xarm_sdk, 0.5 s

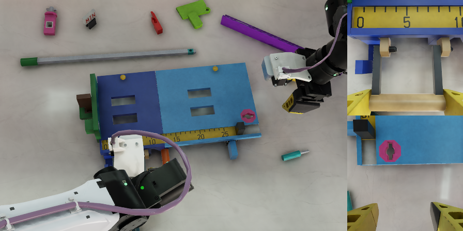R 389 -262 97, -4 41 -91, 99 11 0, 50. L 230 47 40, 50 6 -87, 11 -99 -1, 66. Camera 3 2 859, 40 -5 -91, -3 -100 4
right.set_servo_cartesian([388.6, -261.9, 97.1, -179.9, -24.4, 96.0])
right.set_gripper_position(456)
left.set_servo_cartesian([230.1, 47.3, 39.9, -179.5, -29.9, 6.0])
left.set_gripper_position(601)

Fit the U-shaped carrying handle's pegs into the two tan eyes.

right.set_servo_cartesian([390.8, -262.1, 96.9, -180.5, -24.3, 96.3])
right.set_gripper_position(454)
left.set_servo_cartesian([230.8, 47.8, 47.0, -180.8, -30.9, 6.2])
left.set_gripper_position(574)
